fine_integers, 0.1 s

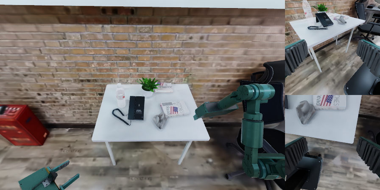R 518 -331 266, 38 7 -92, 18 -98 0, 80. L 280 321 166, 73 -59 -35, -63 -77 0, 80. Base. Head 0 43. Camera 58 0 845, 73 -1 -68, 0 -100 1
51777,-33143,26584,-30351,-2756,-6061,8000,28033,32146,16569,21677,-7725,15112,8000,0,0,0,-3,7496

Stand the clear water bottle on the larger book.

51773,-33126,26609,-30346,-2765,-6047,8000,28030,32165,16581,21661,-7719,15121,8000,1012,-69,-18,0,7492
